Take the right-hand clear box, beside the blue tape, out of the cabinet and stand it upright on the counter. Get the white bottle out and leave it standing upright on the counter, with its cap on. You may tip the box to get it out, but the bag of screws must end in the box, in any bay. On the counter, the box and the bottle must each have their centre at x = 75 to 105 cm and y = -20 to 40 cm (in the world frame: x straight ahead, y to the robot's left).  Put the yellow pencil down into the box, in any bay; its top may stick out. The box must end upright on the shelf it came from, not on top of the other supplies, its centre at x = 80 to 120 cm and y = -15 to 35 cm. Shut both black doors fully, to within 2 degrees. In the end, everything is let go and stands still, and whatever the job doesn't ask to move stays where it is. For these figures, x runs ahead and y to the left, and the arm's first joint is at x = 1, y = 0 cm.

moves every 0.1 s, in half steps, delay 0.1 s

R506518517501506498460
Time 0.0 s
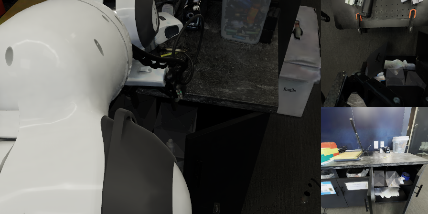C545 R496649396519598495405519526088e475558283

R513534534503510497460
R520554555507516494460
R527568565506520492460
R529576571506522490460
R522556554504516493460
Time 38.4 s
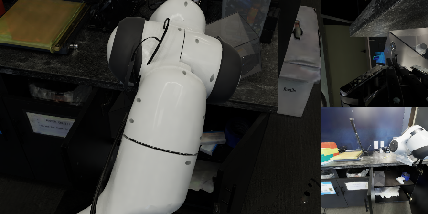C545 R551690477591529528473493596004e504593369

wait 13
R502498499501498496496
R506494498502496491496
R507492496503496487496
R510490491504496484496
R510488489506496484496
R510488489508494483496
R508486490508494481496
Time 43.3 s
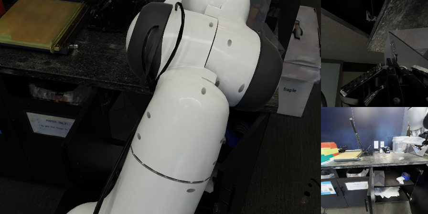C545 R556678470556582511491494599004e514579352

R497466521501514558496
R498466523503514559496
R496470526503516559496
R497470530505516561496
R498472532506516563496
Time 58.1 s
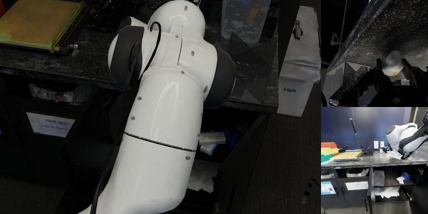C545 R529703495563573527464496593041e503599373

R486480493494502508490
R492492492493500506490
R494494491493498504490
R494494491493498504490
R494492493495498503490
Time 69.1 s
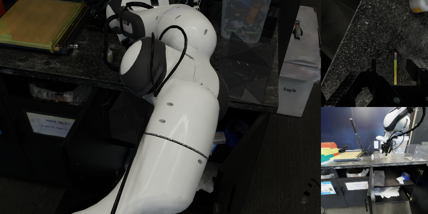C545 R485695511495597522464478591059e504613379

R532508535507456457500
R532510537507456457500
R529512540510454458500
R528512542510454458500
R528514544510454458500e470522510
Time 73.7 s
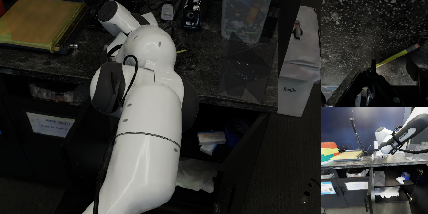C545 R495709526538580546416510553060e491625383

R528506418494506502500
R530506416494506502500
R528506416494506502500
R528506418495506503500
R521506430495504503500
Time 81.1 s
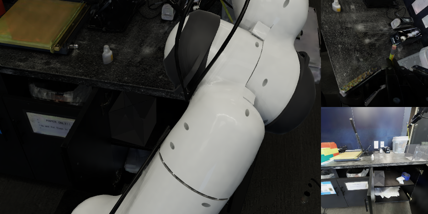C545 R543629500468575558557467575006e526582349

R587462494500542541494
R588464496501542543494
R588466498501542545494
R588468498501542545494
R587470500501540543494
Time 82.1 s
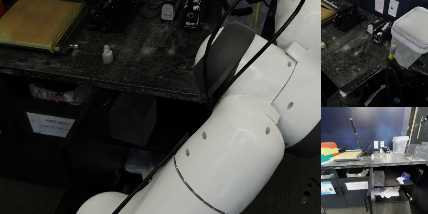C545 R571622495465559573589498545006e535586343

R512552513499512504494
R509558510499510502494
R508566508498508501494
R508574506499506498494
R510586506
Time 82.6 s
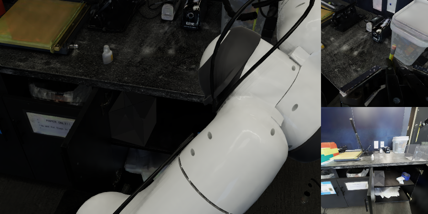C545 R571633496465558573590501543006e536588344

R511596503
R511588501
R511590501
R509592502
R509584502
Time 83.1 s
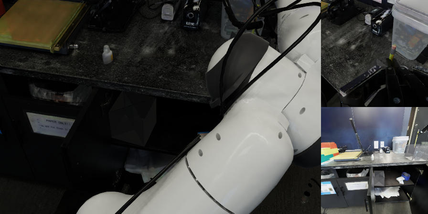C545 R572651496465559573590501543006e540593345

R507588502
R507592504
R507568504
R507556504
R507548504
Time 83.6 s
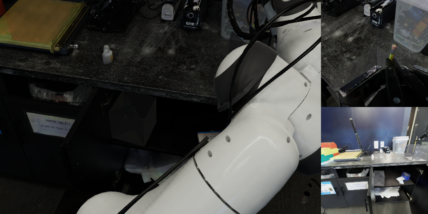C545 R572665496465559573591501542006e542597346

R505540505
R505538505
R505526505
R505516505
R506508507
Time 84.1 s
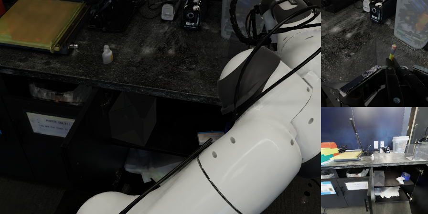C545 R572670496465559573591501542006e543599347

R504504507
R502504506499504498514
R499504504500502500514
R499504502500502500513
Re491496506
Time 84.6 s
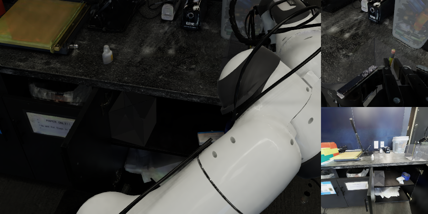C545 R572670497467558574591500541020e543600347

Re491496506
hold
R504498499
R504494499
R504492499
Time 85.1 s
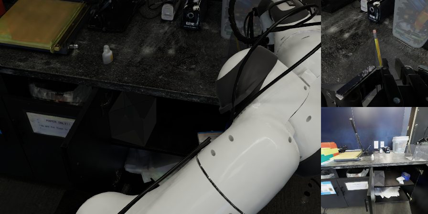C545 R572671497467558574592501540020e543599348

R502494499
hold
R503484487
R508470475
R514450459498496499500
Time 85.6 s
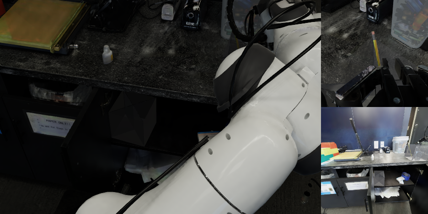C545 R573669497468558575592499539020e541597347

R514436445495494497500
R503440448490486484500
R489450457485480473500
R476464471482474461500
R470476481478472456500
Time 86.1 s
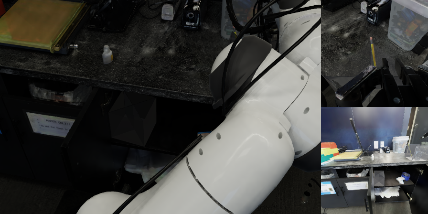C545 R576655492471565570587488548020e538590344

R476492486481480468500
R486502487487488481500
R498510486490496492500
R504518484491498498500
R504520484492498500500
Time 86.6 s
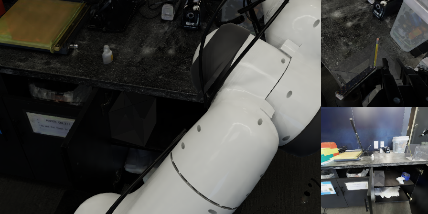C545 R573653491474571565582480554020e534587345

R499518488492498500500
R498512492
R497508497
R500504500
hold
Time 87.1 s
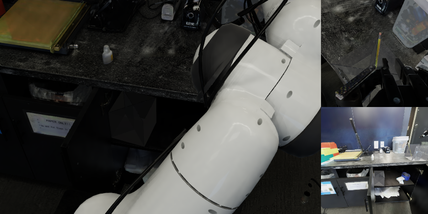C545 R573655489474574563581482555020e534587345

hold
hold
R499498504
R497498505
R499496504
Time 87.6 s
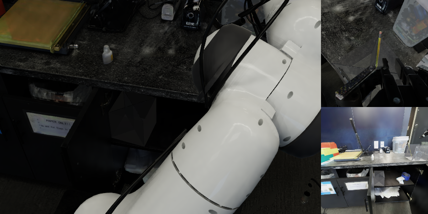C545 R573655489474574563582482555020e534587345

R499496504
R501498504
hold
hold
hold
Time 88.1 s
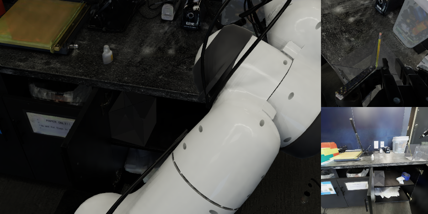C545 R573655490474573563582482555020e534587345

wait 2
R496488501496492486500
R492476502493484473500
R485466504488478462500
R480460503484476455500
R481456499481474451500
R484456496481474449500
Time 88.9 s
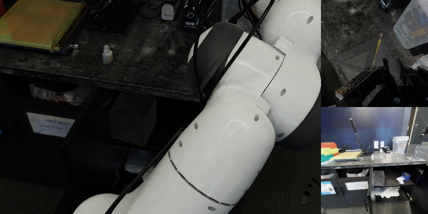C545 R571650492482581556569470566020e531586348

R488456493481476451500
R490456492481476451500
R491462490481474451500
R489466490481474449500
R488478487482472449500
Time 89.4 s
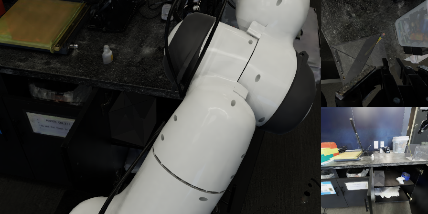C545 R568643493502590544545459580020e523583351

R488490485482470449500
R488506476481470449500
R488520468481468449500
R486528462481468449500
R484530463482468449500
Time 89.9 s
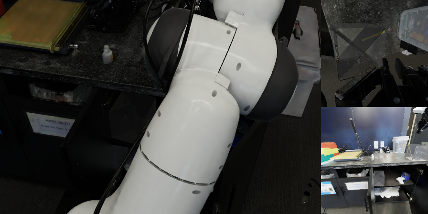C545 R566646492523590536518459590020e517581353

R484530461482468449500
R481530459484466448500
R481528459484468448500
R479528458485468450500
R479528458485470450500
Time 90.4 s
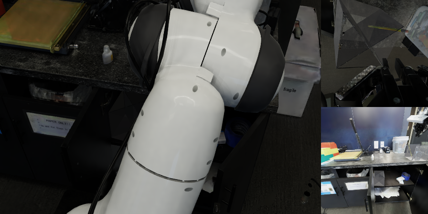C545 R564652489543584533491467594020e512578353

R477526459485470452500
R477526459486472454500
R477522459487472458500
R480516462489478468500
R481512466491480473500
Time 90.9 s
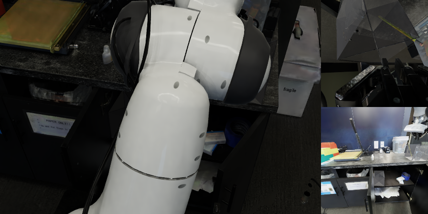C545 R561659486561572534469482593020e507576353

R483508467493482479500
R484506469493482479500
R484508471493484481500
R482508472493484481500
R482508472493484481500
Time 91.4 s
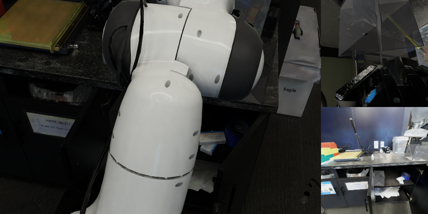C545 R560661485567564536459491591020e505575353

R485504473495488487500
R487500472496492493500
R489496474497494497500
R490492476
R490494476
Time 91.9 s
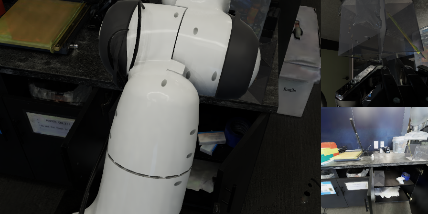C545 R559663484570561538456495590020e503574353

R490494478
R491496480
R492498486
R496500491
R498502499
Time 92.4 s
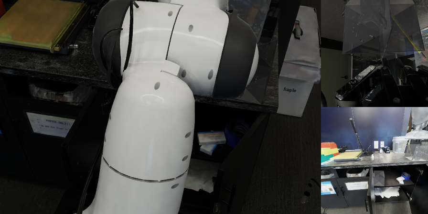C545 R558662481569561538454496589020e502573351

hold
R500504506
R502502506
R502502506
R502502506
R502502506
R502502506
R502502506
R502502506
R506518507499502502500
R511532510
R516546512497504503500
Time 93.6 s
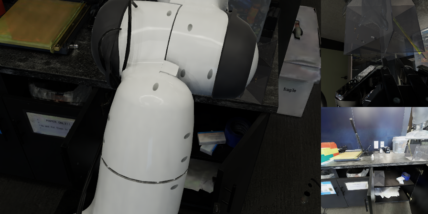C545 R558664481569562538454497589020e503573352

R521554515497504503500
R523548517
R525540518498504501500
R525528518
R525522518
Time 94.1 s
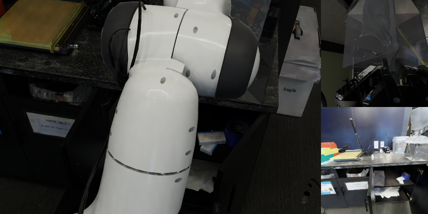C545 R561672482569563535456498590020e504577355

R525516516500504500500
R525514516
R522512515
R522512513
R517508510
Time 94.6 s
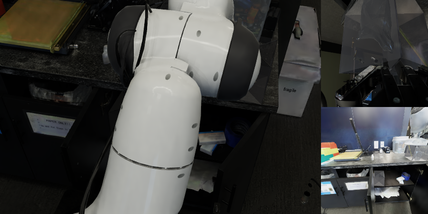C545 R564675484569563534457498590020e506580358

R512508507
R510506506
R507504504
R507504502498500499480
R507504502498500499480
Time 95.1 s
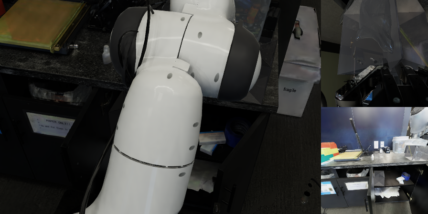C545 R565675485569563534457498590017e506581359

R505502503498500499483
R505500503498500499493
hold
hold
hold
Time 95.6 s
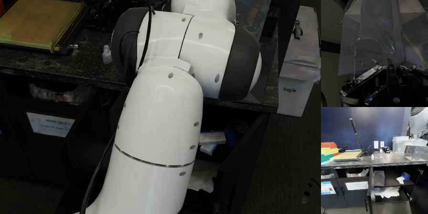C545 R566676485569563534457498590003e507581359

hold
hold
hold
hold
R498484492
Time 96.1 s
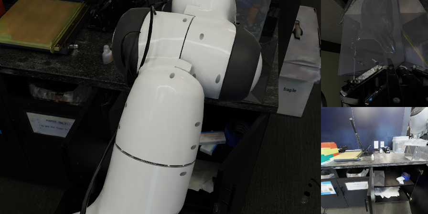C545 R566676485570563534457499590003e507581359

R497470488
R495450481
R493432475
R493434475
R491446475
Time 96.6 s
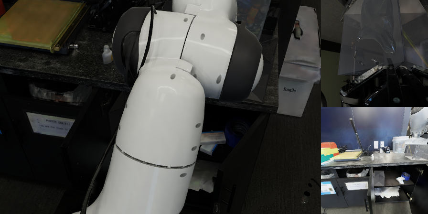C545 R566671485570563534457500590003e507580358

R491464473
R489478474
R492482477
R496486485
R498490492
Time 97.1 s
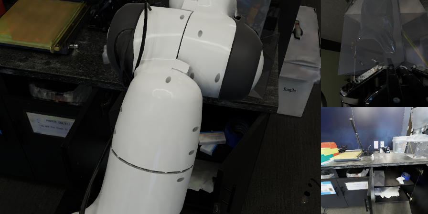C545 R565668482570563533457500590003e506577355

R501496498
hold
R503502503
R503502505
R502502506
R502502506
R502502506
R502502506
R502502506
R502502506
R483500482500502500497
R465498460
R462498456
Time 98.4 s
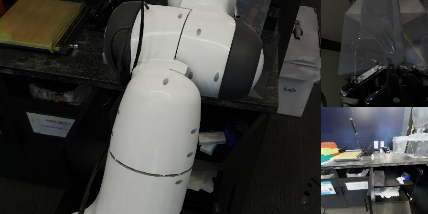C545 R564667481570564533457500590003e504575353

R448492437499504498496
R442484422499506498496
R434480408501506496497
R446480421501506496497
R447480417501504496497
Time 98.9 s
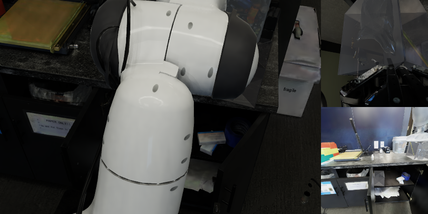C545 R554668470570565531460500592003e500570347

R446480413501504496497
R440482406501506496496
R451482422501504496497
R448480419503504495496
R445480415503506497497
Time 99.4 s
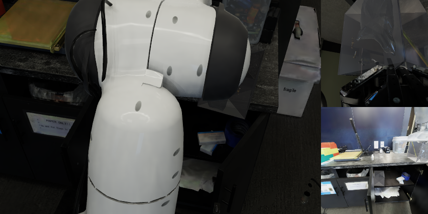C545 R546667460571564529461501592003e496564339

R441480408503506497497
R451480422501506498497
R446486421501506498497
R442492420501506498496
R435498416501506498496
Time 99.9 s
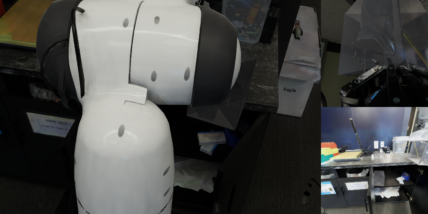C545 R537667448571564527464501593003e491560331

R447496431503504497496
R445508438503504497497
R444520444503504497497
R436534444503506497497
R450526457503504497497
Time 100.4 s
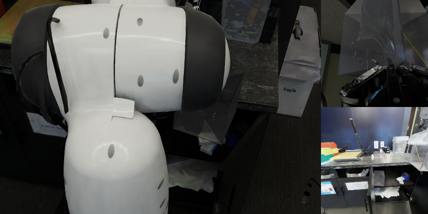C545 R527672438572565526466501594003e487559327

R453536471
R457548484
R453562494
R463552501
R464560512
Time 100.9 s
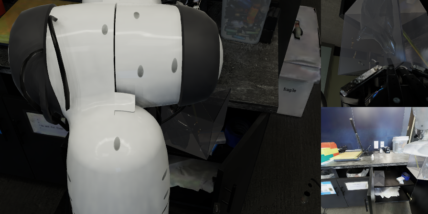C545 R518682433572565524468501595003e487560331

R466564521503498495497
R465572532503498495496
R471556532503498495497
R468562537505498495496
R467566540505496497496
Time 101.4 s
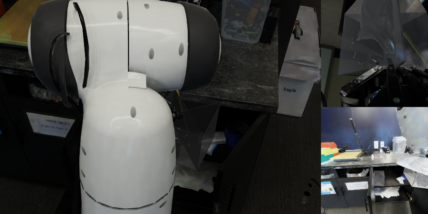C545 R513694434572565524467502595003e488565341

R463576541505496497496
R468560535505496497496e492542564
R468566535505498497497e489548567
R466568538505498495497
R465576538505496495497
